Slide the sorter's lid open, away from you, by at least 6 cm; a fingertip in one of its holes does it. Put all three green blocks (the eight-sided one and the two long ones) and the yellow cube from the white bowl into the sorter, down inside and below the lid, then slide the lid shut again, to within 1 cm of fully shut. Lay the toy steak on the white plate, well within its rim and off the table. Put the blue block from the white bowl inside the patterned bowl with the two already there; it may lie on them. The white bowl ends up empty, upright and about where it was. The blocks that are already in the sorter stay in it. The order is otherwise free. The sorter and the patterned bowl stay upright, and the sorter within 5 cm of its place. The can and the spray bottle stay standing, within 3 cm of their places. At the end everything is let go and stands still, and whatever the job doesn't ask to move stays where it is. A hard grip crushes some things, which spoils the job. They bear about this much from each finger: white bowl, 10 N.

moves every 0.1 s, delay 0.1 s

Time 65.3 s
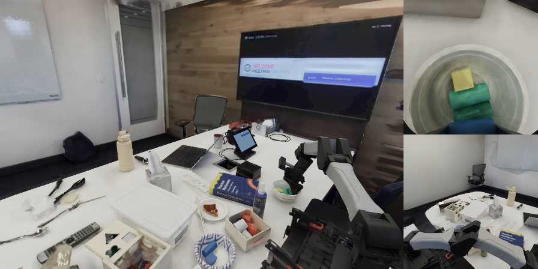C520 R629656471470594518537494593059

R501486508504500499460
R500475509505500500490
R500465510505500500490
R498452509505500501490
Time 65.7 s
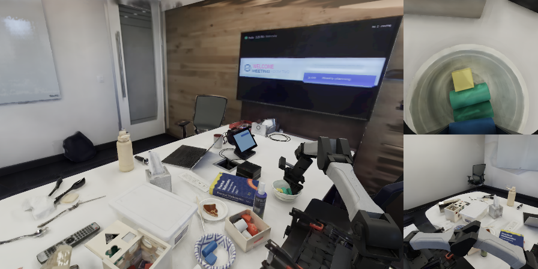C520 R629655471470594518537494593059

R497441509506500502490
R498433512508500501490
R498429511509500501490
R498430509509500501490
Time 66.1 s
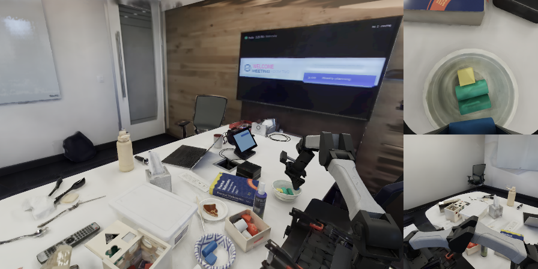C520 R628645470470594517537495593059

R497434507508500501490
R496437504508500501490
R497438504509500501490
R497450504508500501490
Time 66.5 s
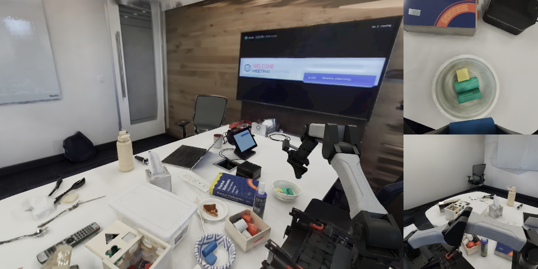C520 R629628471471593522537490592059

R496464502505500502490
R496481500502500502490
R496490500
R497489503503500502490
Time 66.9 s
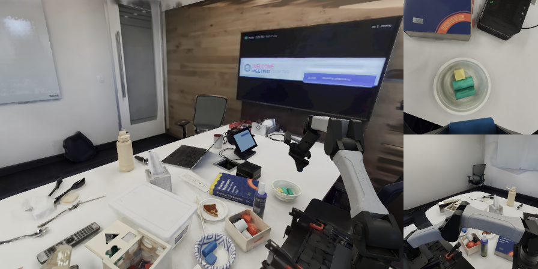C520 R628620472472593525537486592059

R497489504503500502490
R497490503502500502490
R498490503
R499492503
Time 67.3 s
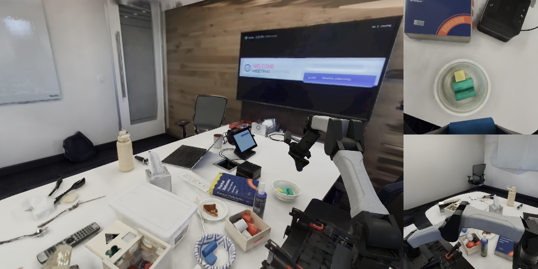C520 R628619472470592526537486592059

R499496500
R500498499
R500498499
R500498499
R500498499
R500498499
hold
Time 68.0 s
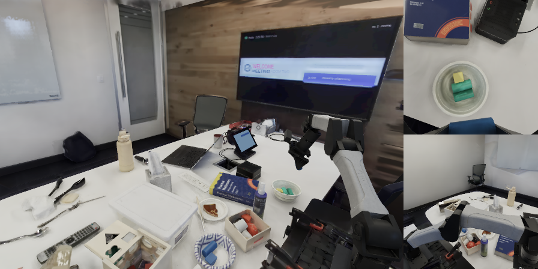C520 R628618473470591527537485592059

hold
hold
R500502499
R500502499
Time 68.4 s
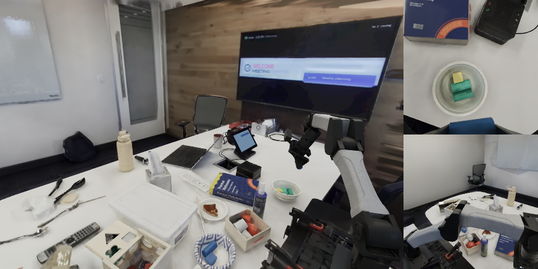C520 R628617473470591527537485591059

R501502499
R501502500
R500502500
R495502500
R480503501499498500490
R458505499497497499490
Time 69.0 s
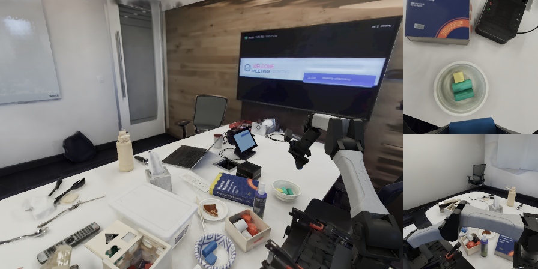C520 R627617472470591527538486592059

R430505498495495499490
R404506493493492498490
R387507484492492498490
R380508471491492496490
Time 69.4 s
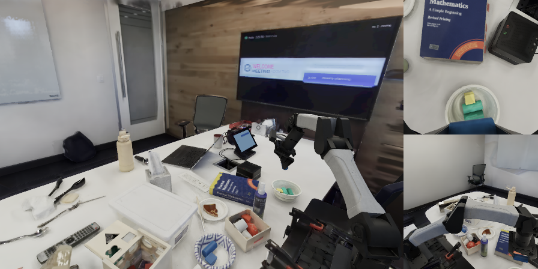C520 R604618471468593520530490595059

R379509457490493494490
R379508446492494493490
R382507434493495492490
R389506424494495491490
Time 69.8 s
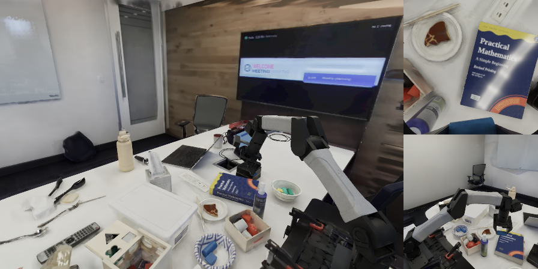C520 R560621456471595505515499599059

R399505417496496490490
R412505413498496490490
R427505411499497490490
R441504416501498491490
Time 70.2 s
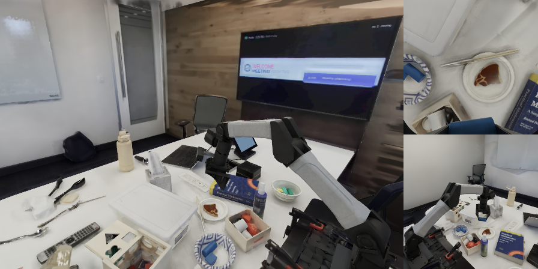C520 R523623426479598496501504600059

R455504425502499492490
R467503437503500494490
R478502453503501495490
R489501472503502496490
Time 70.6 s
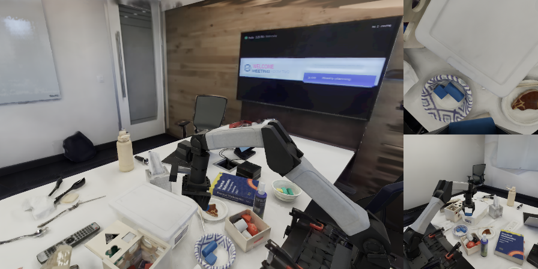C520 R505624399486599494493505600059

R498501491503503498490
R503501502503503498490
R504501505502502498490
R502501505
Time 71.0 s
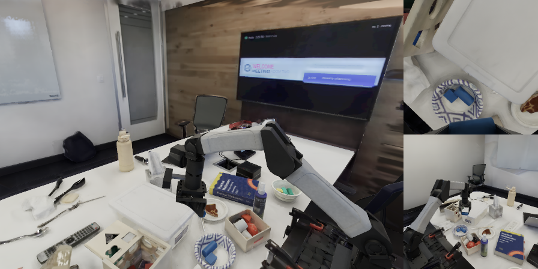C520 R503624393488599496494504600059

R502501504
R501501505
R501501504
R501501504
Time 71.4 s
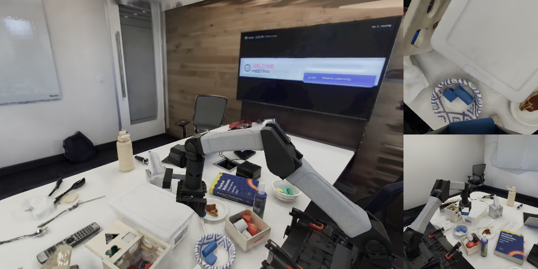C520 R504624393489599496495503600059

R500501503
R500501502
hold
R500502501
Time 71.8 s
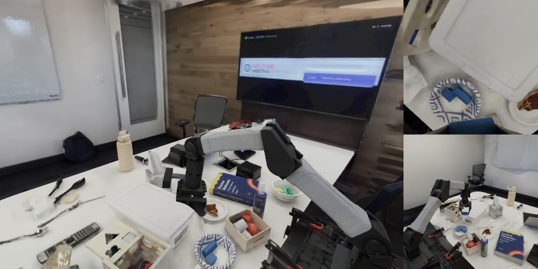C520 R504623394489599497495502600059

R500502501
R500502500
R501504499
R502504499
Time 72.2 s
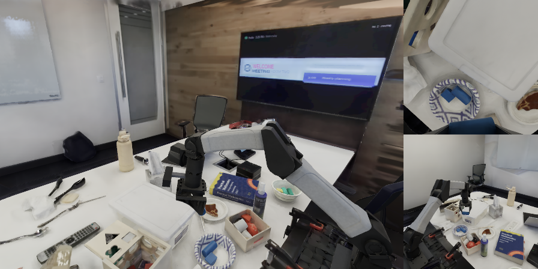C520 R503623394488599498495502600059

R502504499
R507518495
R512532492498501498490
R516532489498501497490
R521524485498502499490
R522518483500502503490
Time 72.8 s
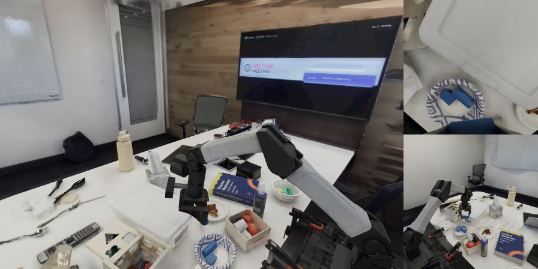C520 R507634393491600496496503600059

R520507485500502503490
R520503484500502504490
R519505483501502506490
R519504483500502505490
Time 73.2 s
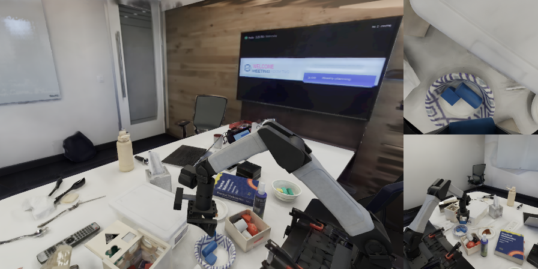C520 R514641388489599498498502600059

R520510482499502503490
R518515483500501504490
R514519485499501504490
R510521488
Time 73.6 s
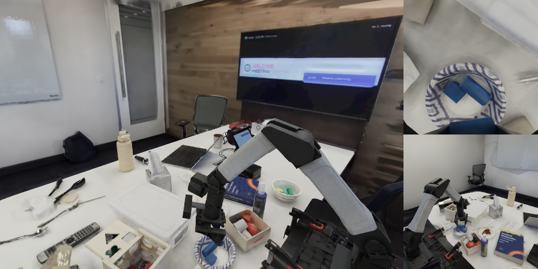C520 R521648384486599499501501600059

R503522492499500503490
R502527492
R507530490497499499490
R512532487496499497490
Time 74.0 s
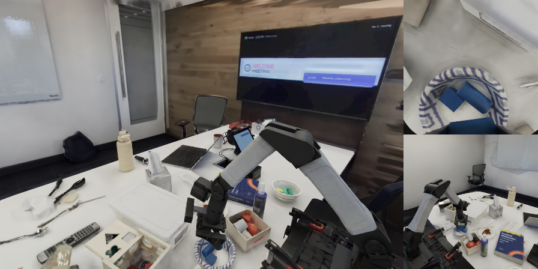C520 R519653385480598502502498600059

R511526487496499497490
R508519489496499498490
R508517489496499498514
R508516489496499498512
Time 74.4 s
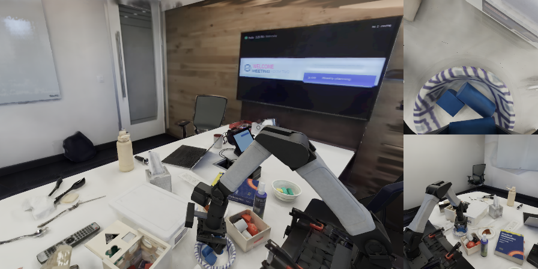C520 R520656385481598502502499600059

R508516489496499498511
R507513490497499498500
R502503493498499501500
R498496495499499502500
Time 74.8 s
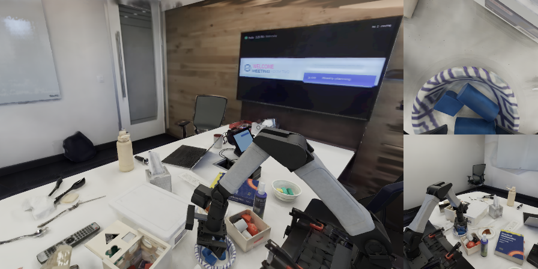C520 R520658384481598501502499600069

R497486496
R496477497500499503500
R495463497500499504500
R493452498501499505500
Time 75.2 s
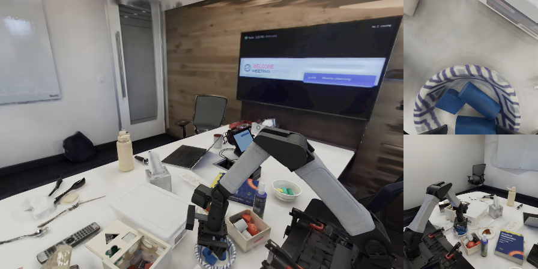C520 R521657384482598500502500600069

R490440505501499505500
R487435512501499503500
R478432524501499504500
R469429535502499506500
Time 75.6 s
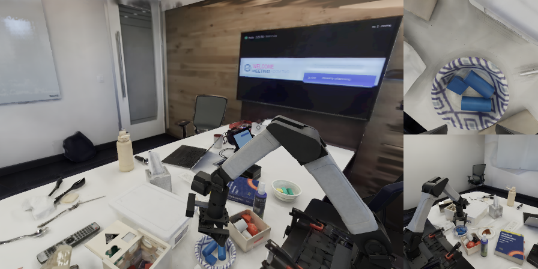C520 R522642384486599498502503600069

R466426540503498507500
R467429540502497506500
R471436533502497505500
R477445527501497503500
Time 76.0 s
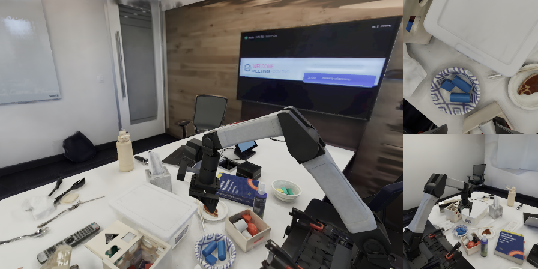C520 R512617396483598500504501600069

R486469515500497502500
R489487509500496503500
R497501501499497501500
R499506499498497499500
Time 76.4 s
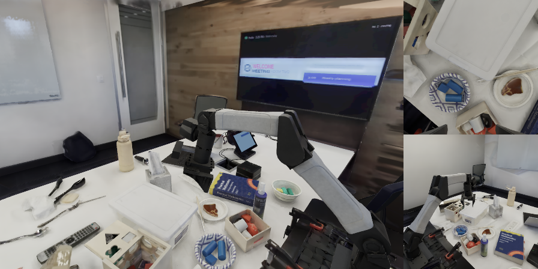C520 R508604402480598501503500600069

R500506499498497499500
R499506499
R499504500
R499503500
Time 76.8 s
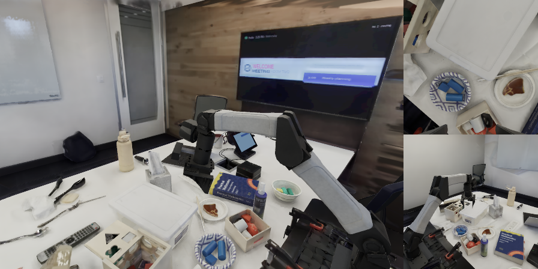C520 R508605402481598500503501600069

R499502500
hold
hold
hold
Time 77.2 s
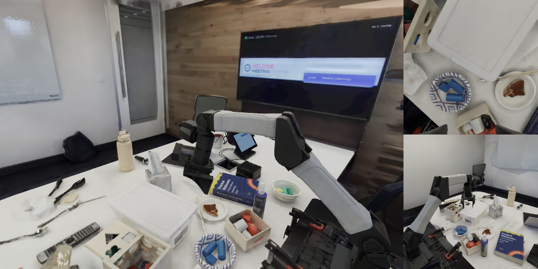C520 R508606402481598499501501600069

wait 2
R502501504
R508504516500501501500
R518508533
R531514552500502502500
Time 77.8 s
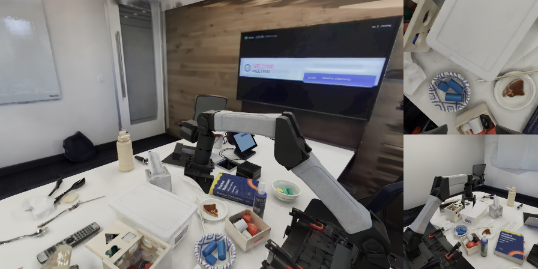C520 R509606404480598498501502600069

R544520568500502503500
R556523577500502504500
R569526580500501504500
R579529581502499506500
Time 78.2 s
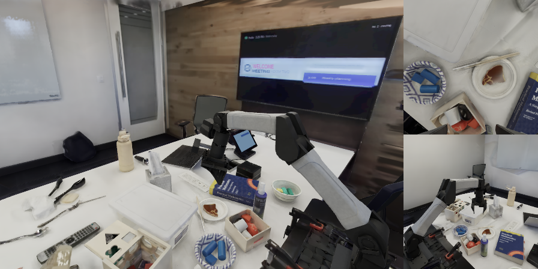C520 R526612427478597499508503600069

R588528579504498508500
R597527572505498508500
R605530560504498507500
R606533549505497506500
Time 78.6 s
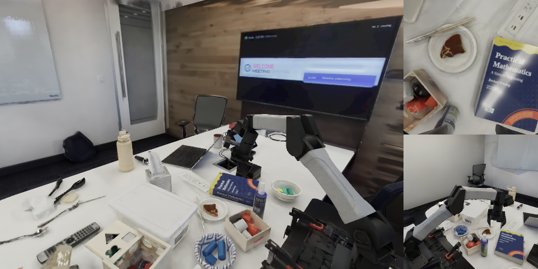C520 R559620454470595504516501599069

R603531539506497506500
R595525530508496506500
R584520522509496506500
R569515516509496505500
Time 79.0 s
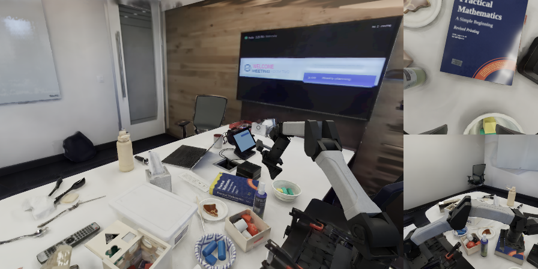C520 R597630467465593510521498598069

R550512509507496503500
R528510505505495502500
R509506504503495501500
R496503503502496501500
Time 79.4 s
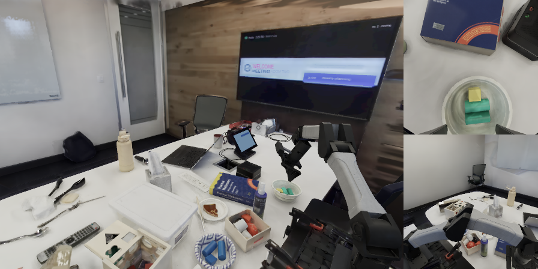C520 R617634470462591515522492597069

R492502503502497501500
R492500502
R493501501
R493501500
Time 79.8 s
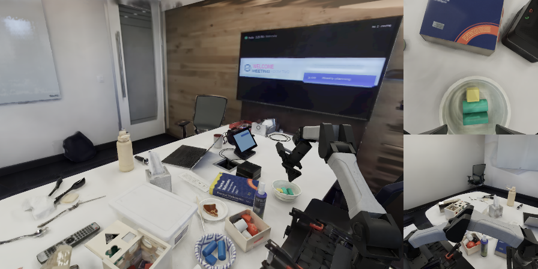C520 R618634470461591516520491598069

R494501499
R494501498
R495500498
R498498499
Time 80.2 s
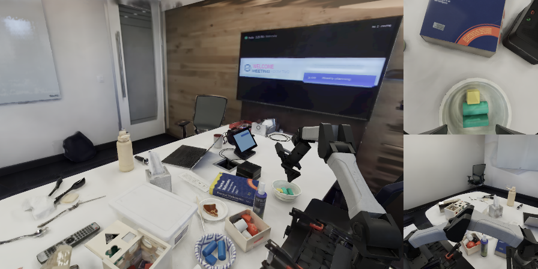C520 R616635470461591516519491598069

R500496501
R501495502
R501495502
R501495502
R501495502
R501495502
R501495502
R501495502
R499507504500501500480
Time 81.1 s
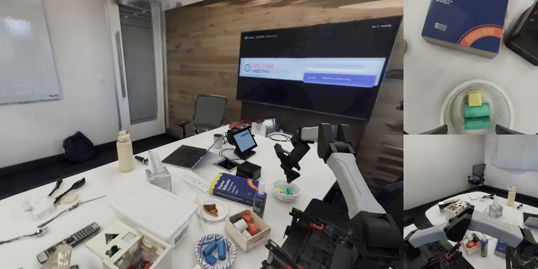C520 R616636470460591515518492598069

R496518506500501500480
R492527509500502500490
R489535508498503500508
R488541503495503500500
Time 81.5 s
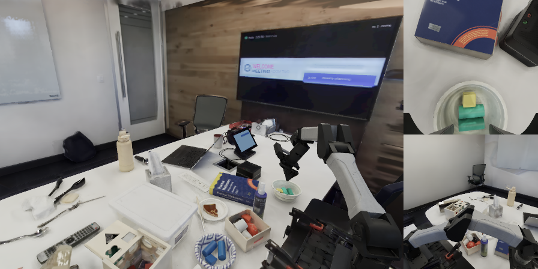C520 R615636473461590519518487597049

R491543498494503500500
R496539498495503499500
R499533498496503499500
R500529499496503499500
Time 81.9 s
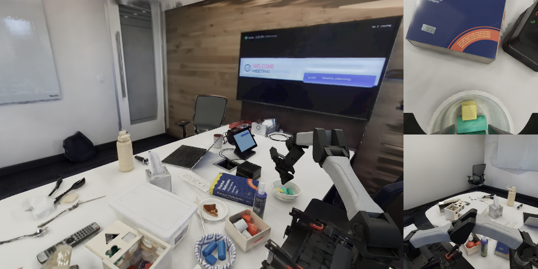C520 R612643474460590518519489598047

R500529498496503499500
R500529498496502499500
R500527496496502499500
R500528496496502499500
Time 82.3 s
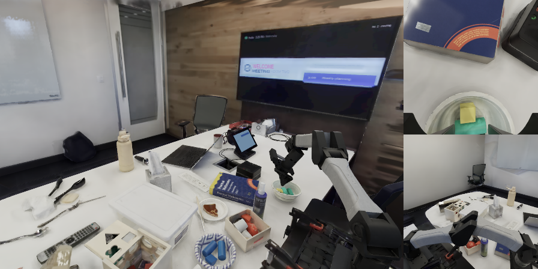C520 R612646475460590518521489597047

R500528496496502499500
R500528495496502499500
R499526494496501499500
R500523494496501499500
